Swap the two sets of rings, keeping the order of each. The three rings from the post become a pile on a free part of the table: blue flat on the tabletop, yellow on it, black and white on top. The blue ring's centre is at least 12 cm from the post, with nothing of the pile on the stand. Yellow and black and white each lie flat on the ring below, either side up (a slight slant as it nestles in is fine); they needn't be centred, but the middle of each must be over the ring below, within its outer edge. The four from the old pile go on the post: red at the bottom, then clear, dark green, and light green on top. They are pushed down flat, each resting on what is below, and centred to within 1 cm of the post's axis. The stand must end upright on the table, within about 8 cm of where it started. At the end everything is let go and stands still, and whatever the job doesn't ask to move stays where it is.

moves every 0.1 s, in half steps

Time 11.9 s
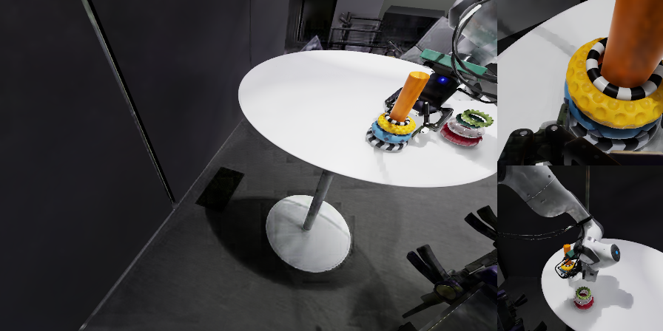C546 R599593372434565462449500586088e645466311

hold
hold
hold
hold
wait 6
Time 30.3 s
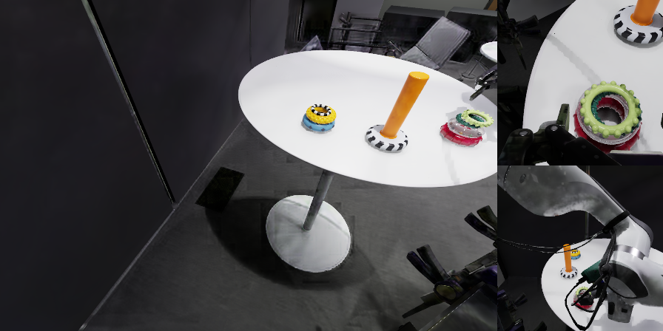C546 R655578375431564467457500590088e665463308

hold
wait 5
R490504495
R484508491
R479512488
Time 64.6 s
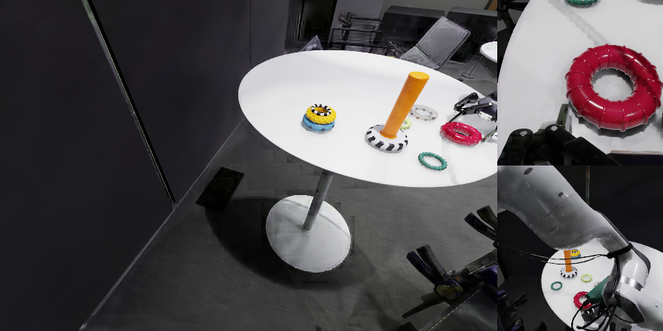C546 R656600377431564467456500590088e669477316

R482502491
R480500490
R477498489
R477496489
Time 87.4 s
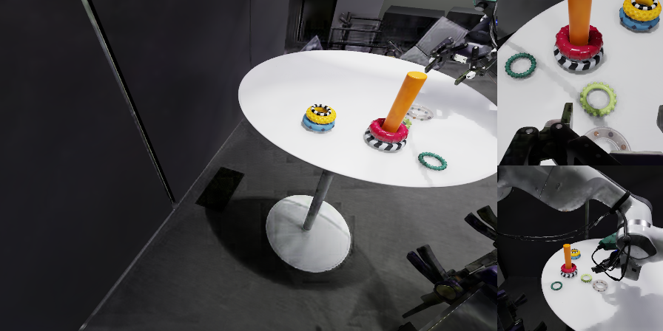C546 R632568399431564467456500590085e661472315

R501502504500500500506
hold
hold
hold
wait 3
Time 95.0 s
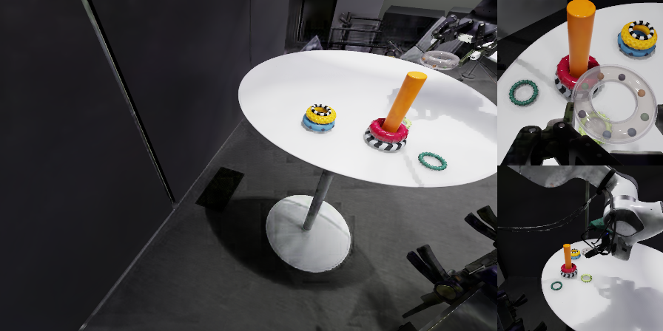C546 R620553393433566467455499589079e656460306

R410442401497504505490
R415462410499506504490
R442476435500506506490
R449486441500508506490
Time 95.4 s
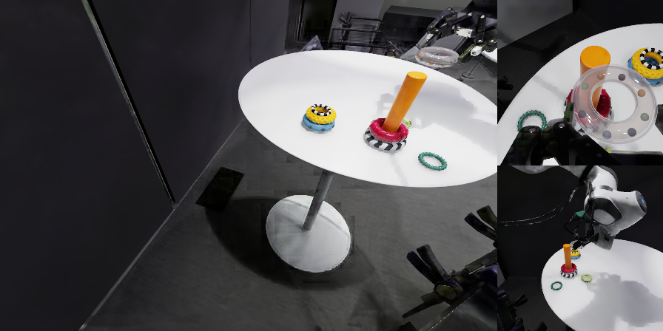C546 R609548382434566465454500589079e652451298

R454490450500508506490
R454494452500508506490
R456492456500506506490
R460490463502506506490
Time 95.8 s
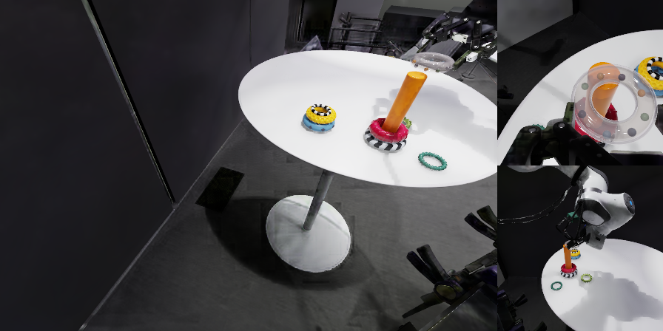C546 R604550377433566465454501589079e651449295

R466488469502506506490
R472488473502506506490
R475488477502506506490
R476488478502508506490
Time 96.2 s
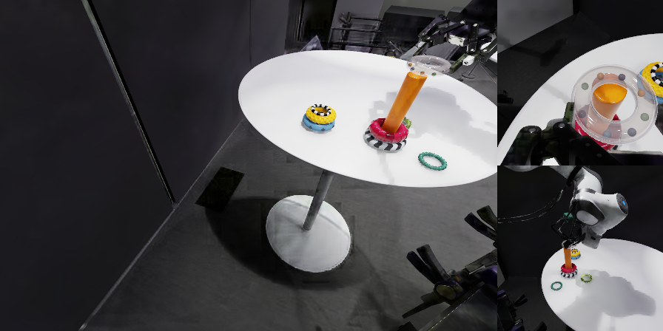C546 R600550374433566465454501589079e650447292

R476488478502506506490
R476488478500506506490
R480488484500506506490
R485488488502506506490
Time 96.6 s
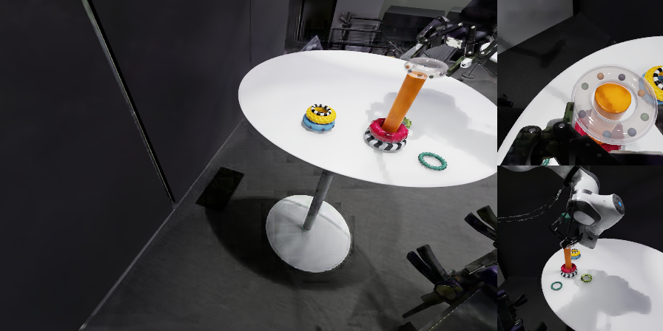C546 R598551372433566465454501589079e649447291

R489486491502506506490
R491484492502506506490
R491484492502506506490
R491484492500506506490
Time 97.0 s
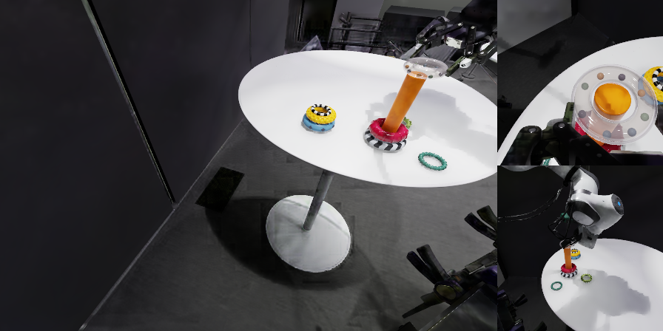C546 R597550372432565466455500589079e649446291

R493488492501504504490
R496492495
R499496496
hold
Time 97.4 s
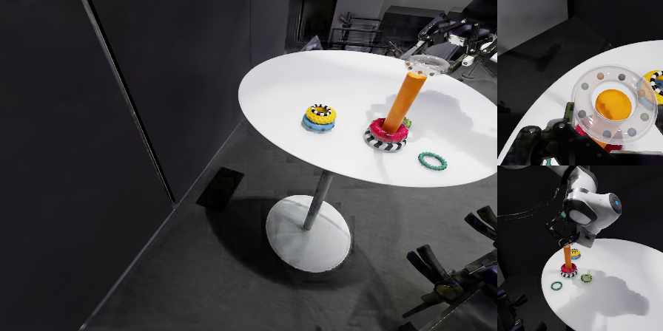C546 R597549371431565467457499590079e649445289

hold
hold
hold
hold
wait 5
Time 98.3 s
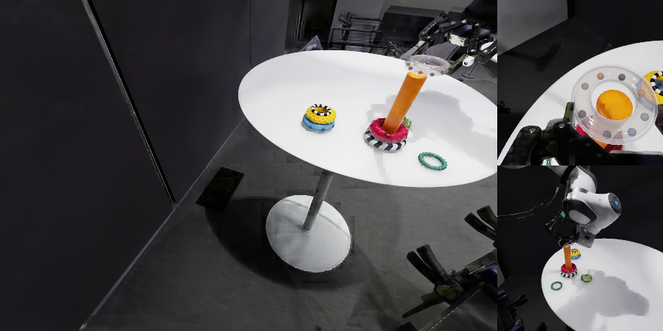C546 R597549371431565468457499590079e649445289

hold
hold
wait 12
R494500502
R491498505
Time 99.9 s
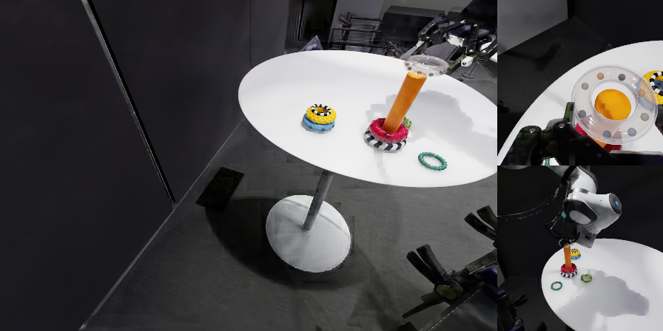C546 R596549371431565468456499590079e649445289

R491500505
R493500504
R496500501
hold
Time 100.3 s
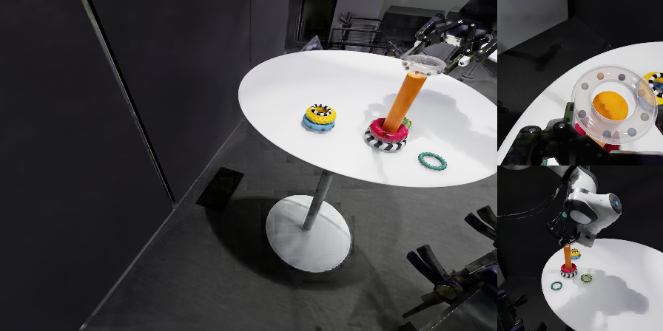C546 R595549372431565467456499590079e649446290

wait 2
R499512503
R497524503
R497538503
R497548503
R499564503
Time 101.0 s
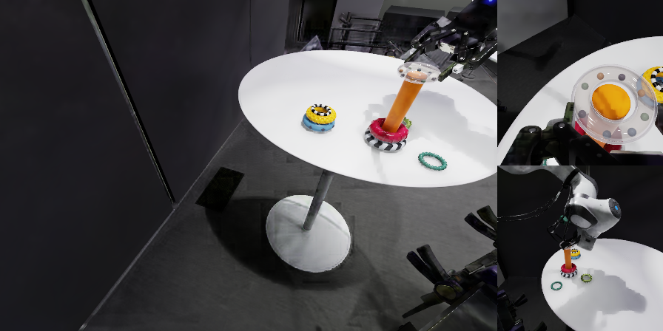C546 R595554372431565467457500590079e648447292

R501578502
R501590502
R501598502
R500590500
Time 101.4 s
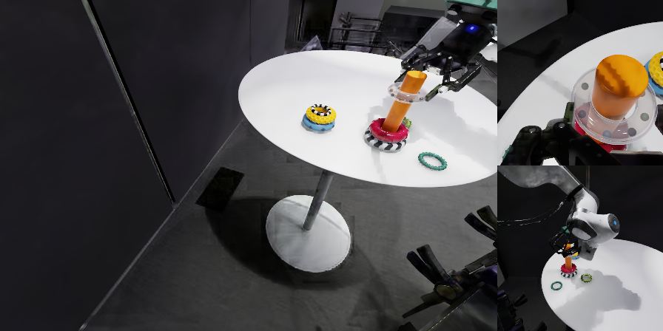C546 R595567372431565467457501590079e648451298

R500582500
R501570502
R499558504
R499548504
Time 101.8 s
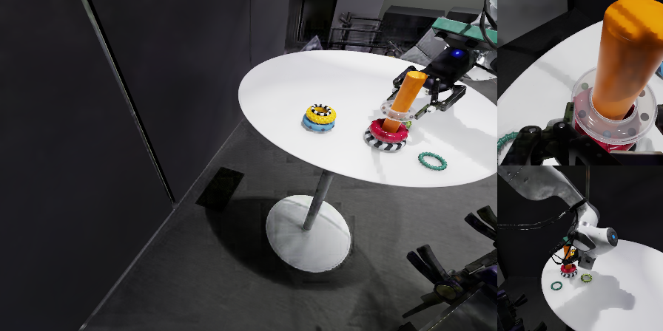C546 R596577372431565467457501590079e648456303

R499536504
R499530503
R499524503
R500520500
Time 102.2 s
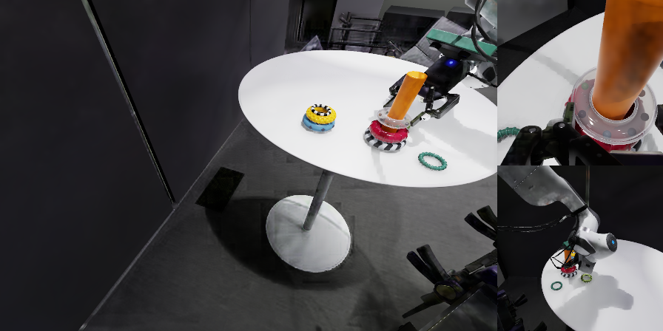C546 R596583372431565467457501590079e648459305

R500520500
R500520500
R499520498
R499516498
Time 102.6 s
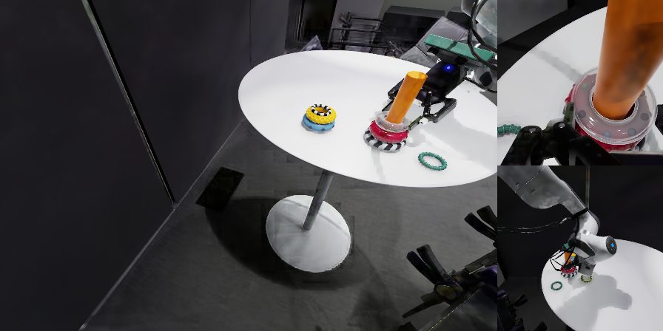C546 R596586372431565467457501590079e647460307

R500510500
R500508500
R500508500
R500506500
R500506500
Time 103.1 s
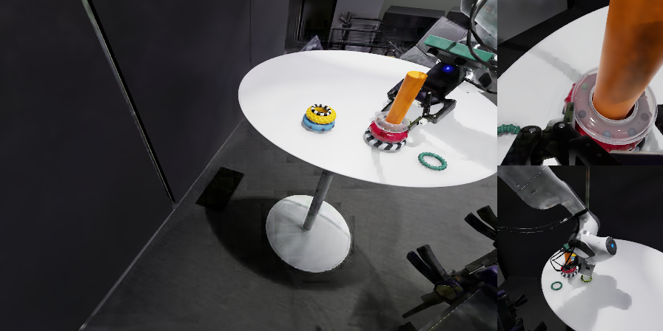C546 R596586372431565467457500590079e647460307

R500506500
R502508499
R502508499
R502508499500500500514
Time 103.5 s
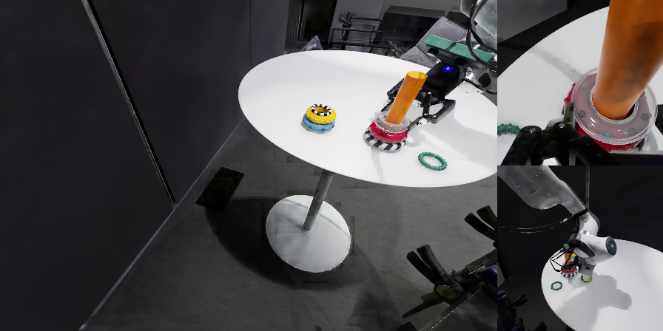C546 R596586372431564467457499590079e647460307

R502508499500500500510
R502506499500500500510
R501506497
hold
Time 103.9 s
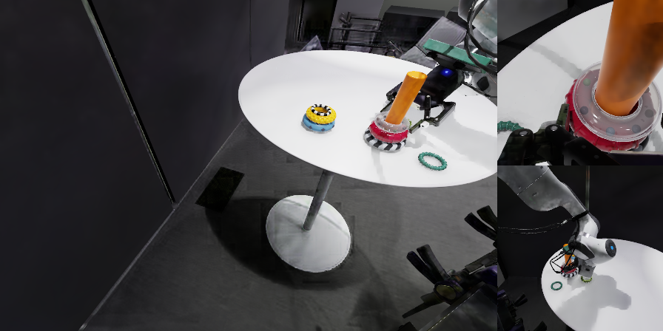C546 R596588371431565467456499590088e647461308

R498492501
R499488503
R500490500
R499492498
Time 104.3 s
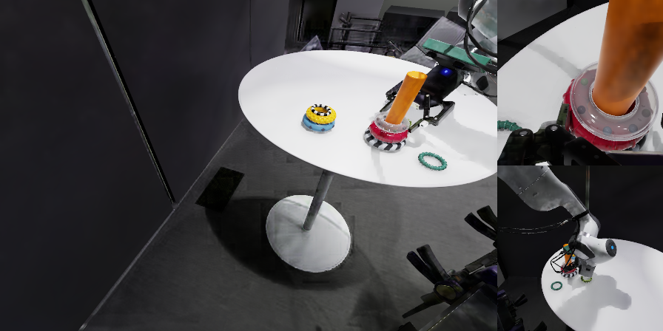C546 R596588372431565467456499590088e647461308

R501492496
R501492496
R521484506
R540476514
R569472504
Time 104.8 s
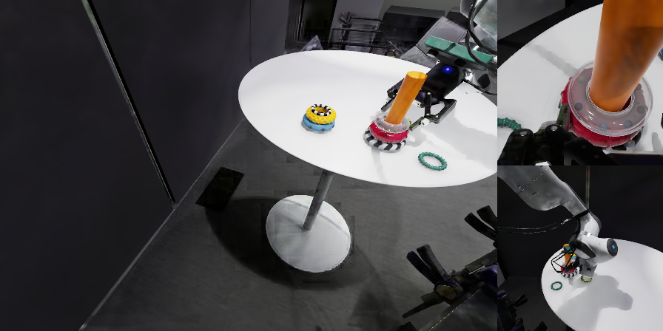C546 R597586374431565469457498590088e648460307

R589470489
R595472475
R576484443
R556498414
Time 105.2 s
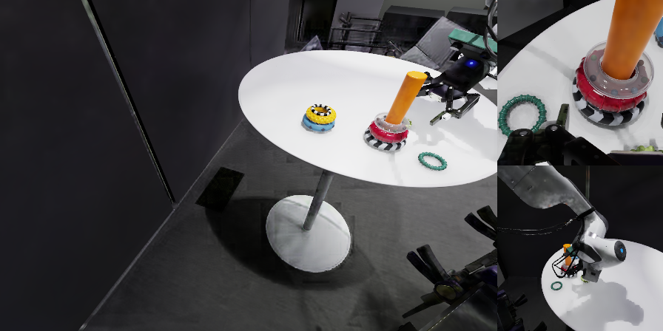C546 R609583373429564470459498591088e652458305

R540506392497494499500
R529506404499494498500
R525514405
R527524409
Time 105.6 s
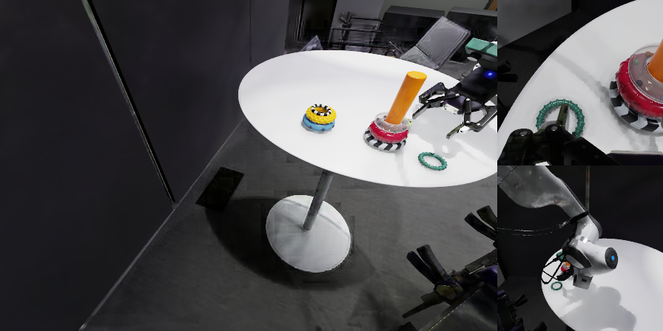C546 R612585360430563467457499590088e653454301

R525528411
R522538427
R518540448
R515540463
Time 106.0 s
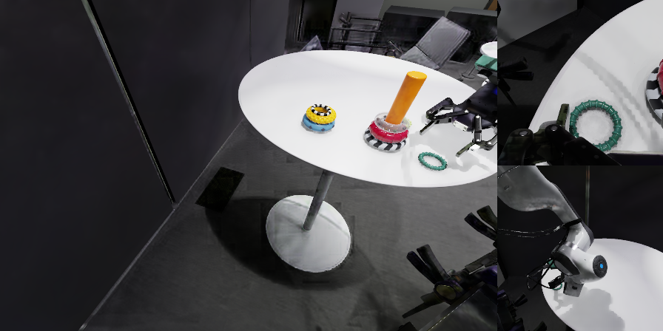C546 R614590351430563466456500590088e653453300

R512536473
R509528484
R508528491
R507530496
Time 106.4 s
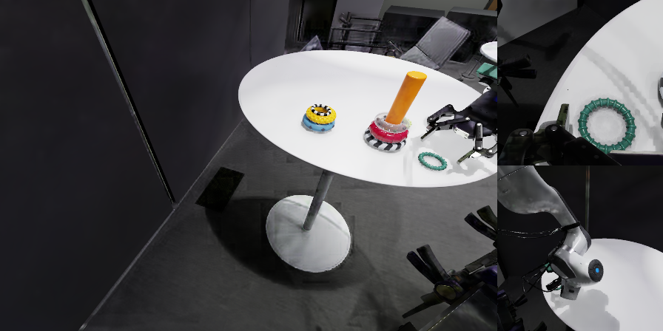C546 R614593348430564467457499590088e653453300

R505532496
R503534497
R503536497
R501536497
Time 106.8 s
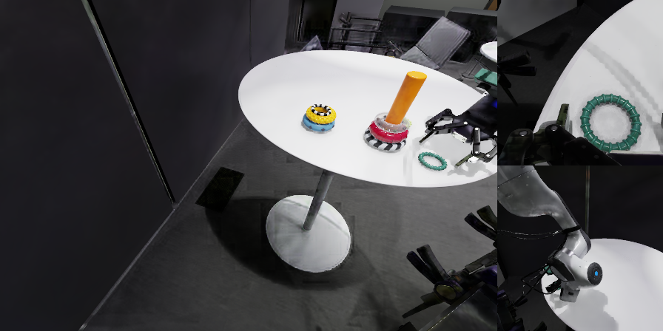C546 R614596347430564467457499590088e653454301

R500530500
R501524502
R501518504
R501514504
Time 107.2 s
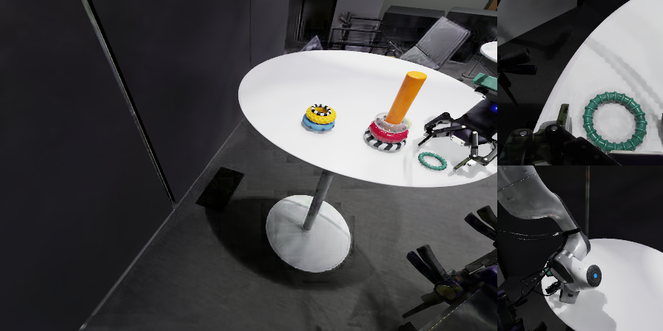C546 R614597347430564467457499590088e653455302

R502514506
R501512504
R501510504
R501506502
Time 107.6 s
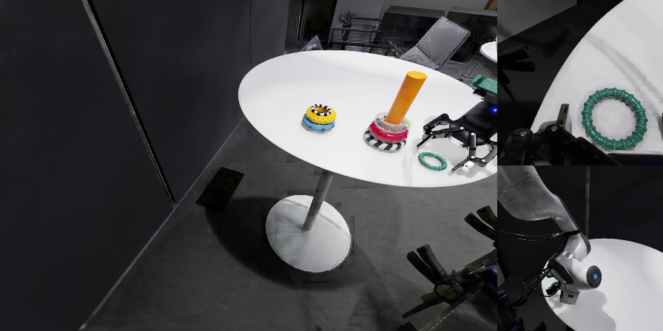C546 R615599347431564468457499590088e653456303

hold
hold
hold
hold
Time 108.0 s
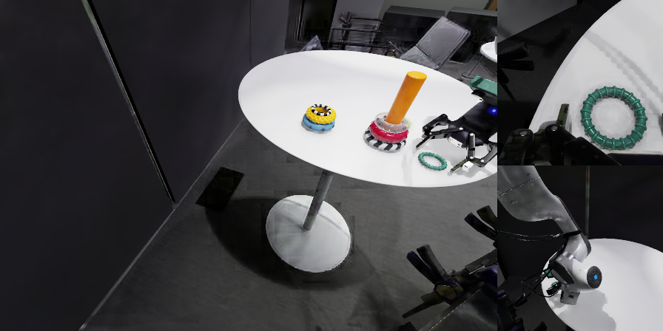C546 R615599347431564468457499590088e653456303

R500498500500500500460
R500498500500500500460
R500498500500500500460
R499498498500500500460
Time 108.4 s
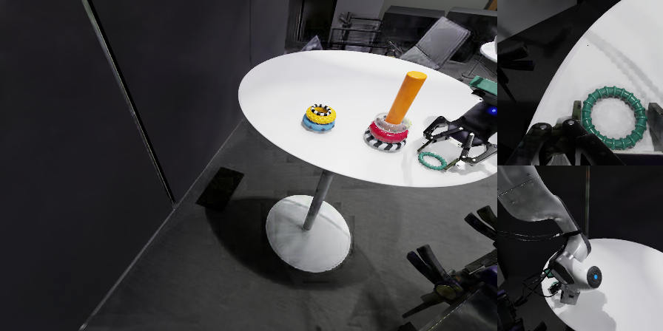C546 R614599348431564468457499590067e653456303

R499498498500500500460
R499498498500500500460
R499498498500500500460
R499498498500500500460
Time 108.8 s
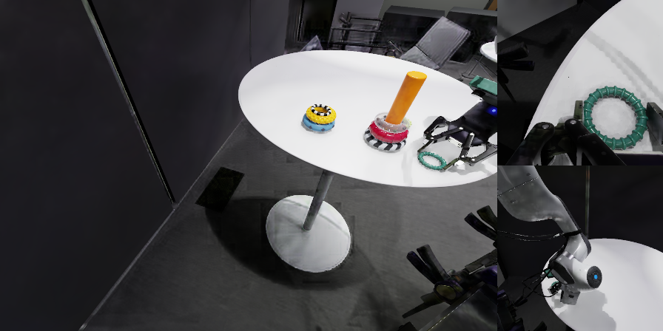C546 R614599348431564468457499590064e653456303

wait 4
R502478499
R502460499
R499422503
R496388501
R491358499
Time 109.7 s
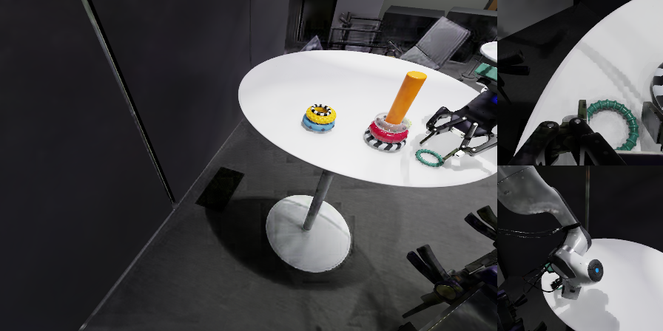C546 R613591351430564469457496590053e653452299

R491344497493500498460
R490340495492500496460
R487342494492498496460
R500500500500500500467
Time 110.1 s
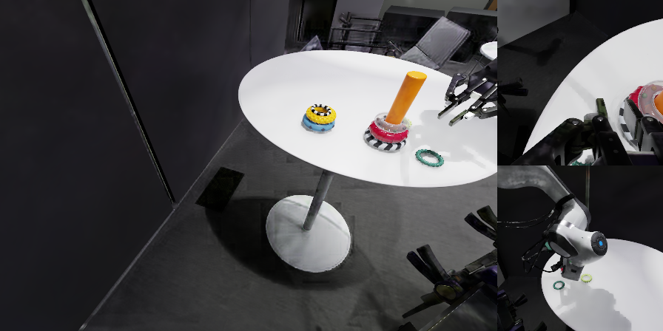C546 R610569354429564471458494591019e652444288

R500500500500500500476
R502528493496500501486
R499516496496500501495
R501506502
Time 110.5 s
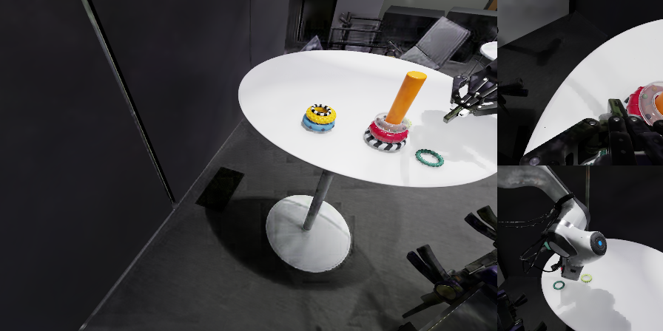C546 R611571353429564470458495591000e652444287

hold
hold
R504520501498500501540
R508540497497498499540
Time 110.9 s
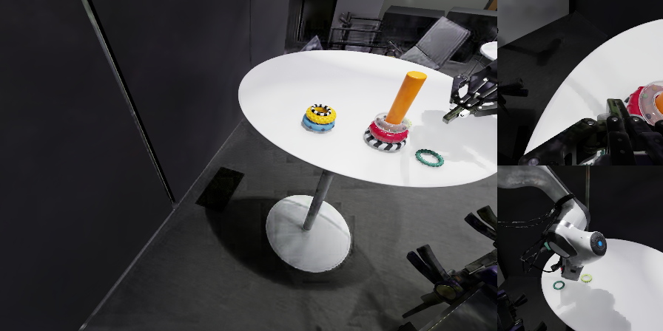C546 R611572353429564470458495591007e652445288

R513562496497498497540
R515580495495498497540
R516588492495498497540
R517588494492498496540
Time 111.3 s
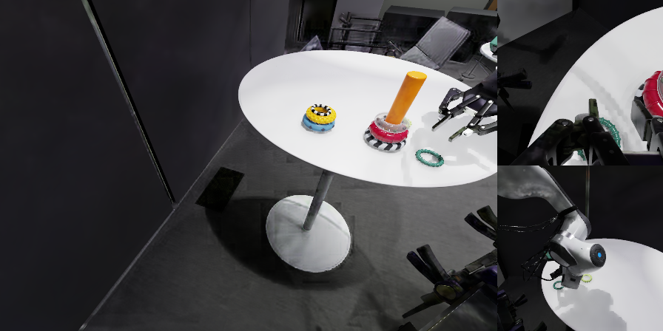C546 R613582351430564469458498591043e653448293

R513564500495498497540
R509558503497498499540
R508550506499498498532
R508548506499500498524
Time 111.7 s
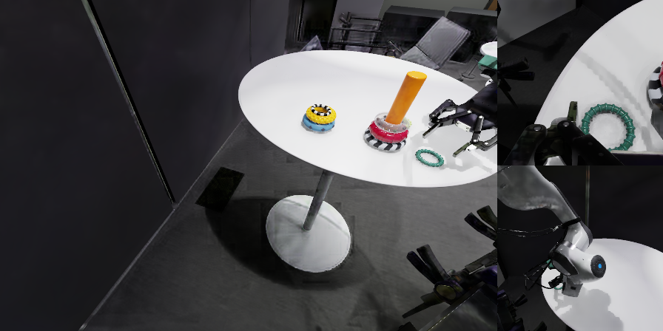C546 R614590350430564467457500590078e653452299

R508544504500500500515
R506534504500500500506
R504530505
R502526506
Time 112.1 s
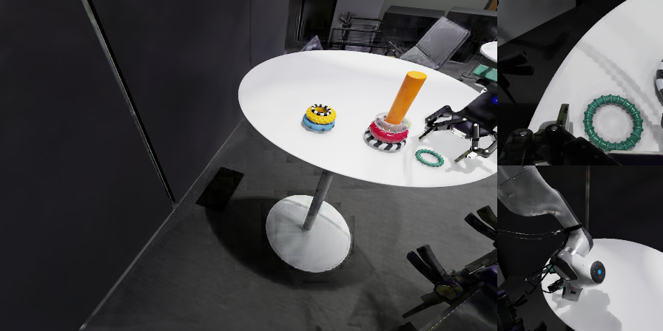C546 R615594350430564467458500591088e653454301

R500524506
R499524504
R497526505
R497526503
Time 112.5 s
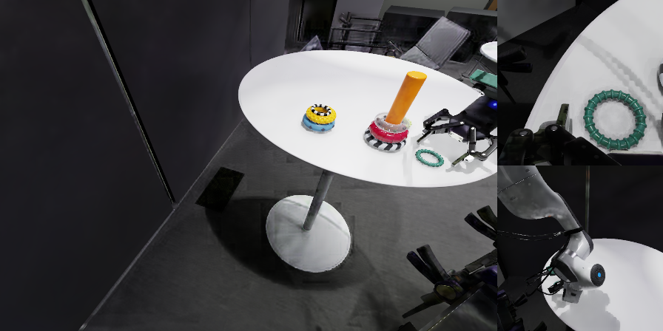C546 R615597350430564468458500591088e653456303

R497522503
R495516504
R496510506
R496508506
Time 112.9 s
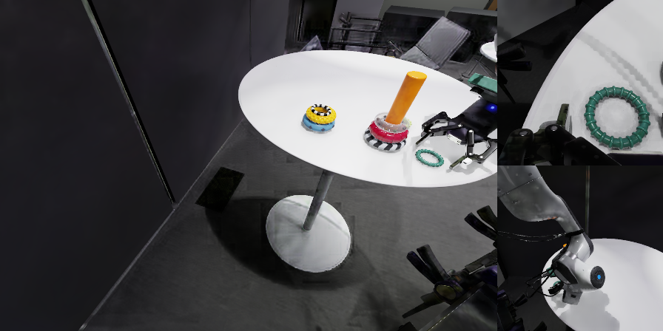C546 R615599350430564468458500591088e653457304

R496506506
R497506503
R496506501
R498504501
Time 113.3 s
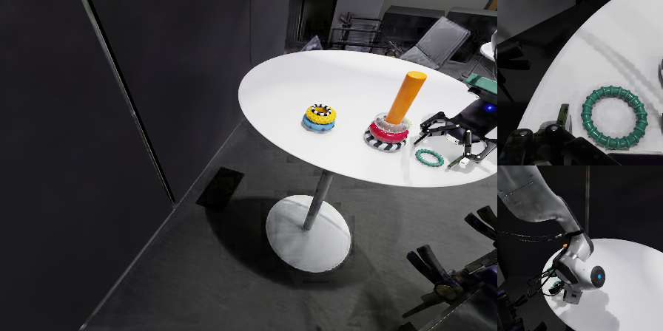C546 R614599350431564467457500590088e653458305

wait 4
R501498497
R501496497
R501496497
R501496497
R501496497
R501496497
R501496497
R501496497
R499496498
R501496497
R501496497
R499496498
R499496498
R501496497
R501496497
R501498497
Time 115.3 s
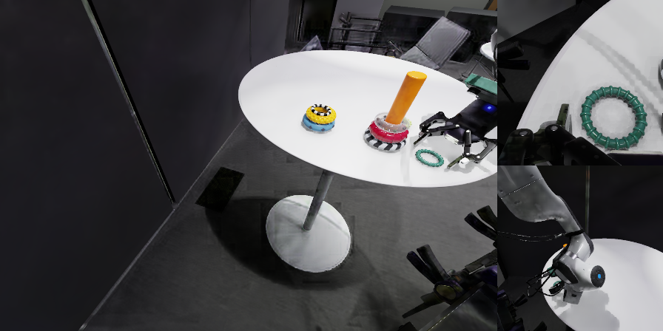C546 R614599350431564467457500590088e653458305

hold
hold
hold
hold
R500500500498500501460
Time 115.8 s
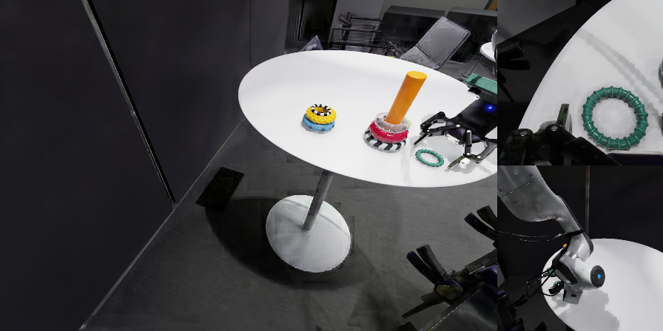C546 R615599350431564467457500590087e653457305

R500500500498500501460
R498500501498500501460
R498500501498500501460
R498500501498500501460
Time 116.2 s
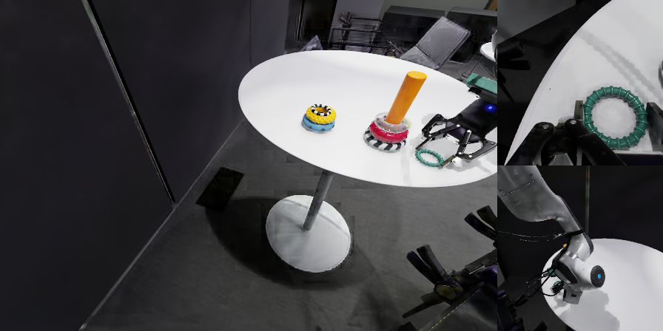C546 R615599350431564467457500590064e653457304

R498500501498500501460
R498500501498500501460
R498500501498500501460
hold
hold
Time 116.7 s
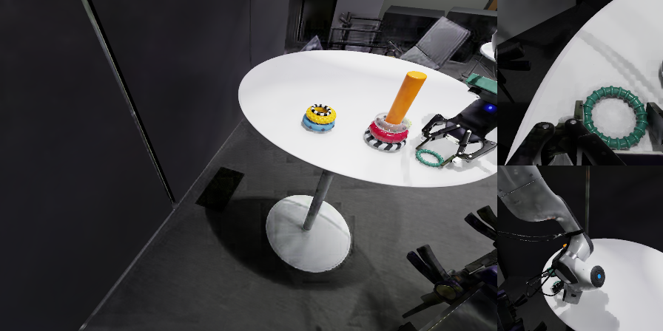C546 R614599350430564467457500590064e653457304

hold
hold
R501484502
R501464502
R499430504
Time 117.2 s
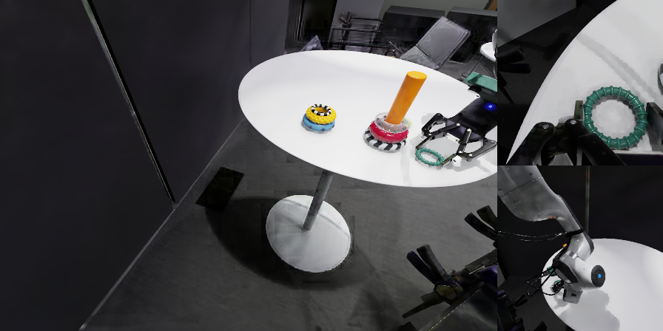C546 R614597350430563467458500591064e653456303

R501398504
R499368504
R498354501
R494348500502498493490
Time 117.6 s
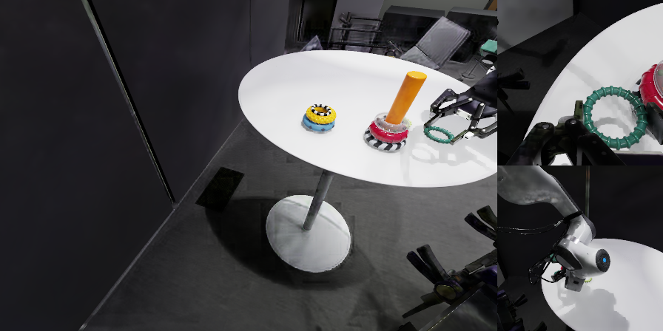C546 R612583354428562467458500591064e653451297

R489350497502498493490
R481358500502498493490
R476364504500496494490
R461380522500496494490
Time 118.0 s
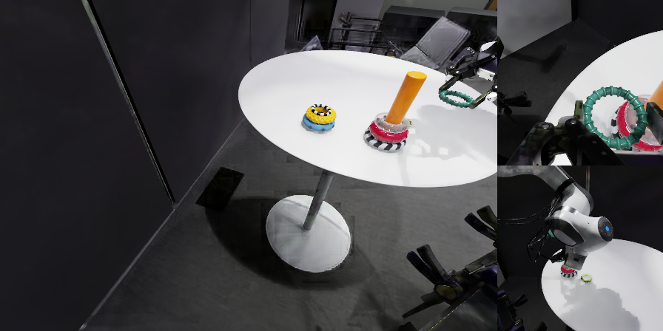C546 R609558356429562468458499591064e652442284

R448396539500496494490
R442438547500498494490
R445474544500498494490
R452500539
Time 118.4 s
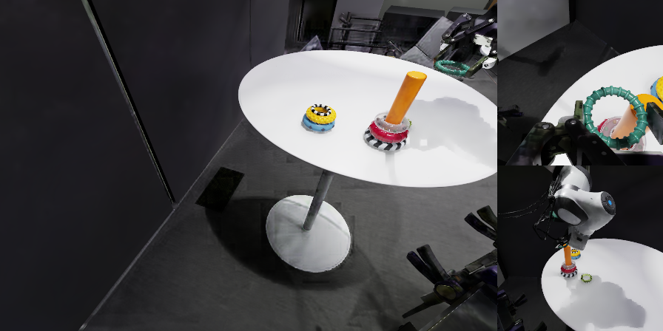C546 R600546362430563468458500591064e650441281

R461514536
R470518535
R473518534
R475516534
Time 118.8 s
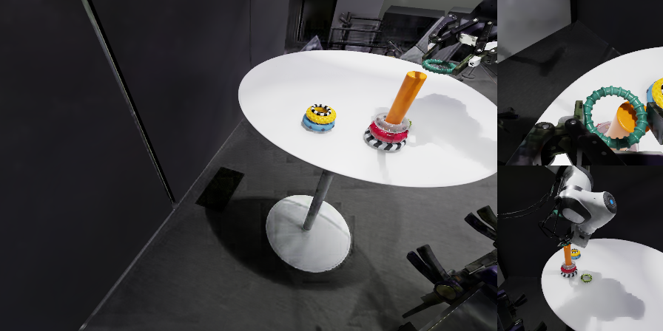C546 R597547365430563466457501590064e649442284

R475514532
R476514529
R476514529
R474514530
